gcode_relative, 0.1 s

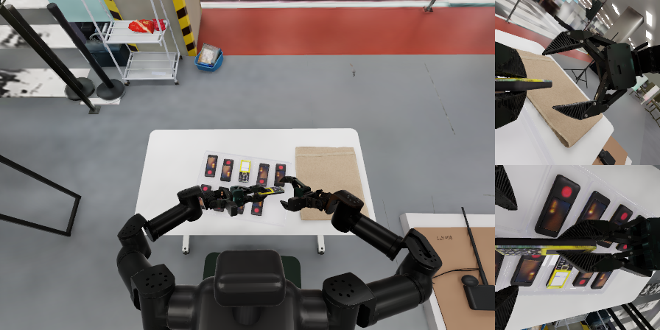R 447 -125 131, 38 65 -66, 83 7 55, 88. L 435 -66 140, 24 -94 -26, -72 1 -69, 13. Camera 66 -10 1243, 42 3 -91, 3 -100 -2

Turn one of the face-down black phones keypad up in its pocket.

T1 G91 G1 X0.0 Y0.0 Z0.0 A0.0 B0.0 C0.0 S88.1
T2 G91 G1 X0.9 Y0.3 Z-0.5 A3.6 B-11.6 C-3.5 S0.0
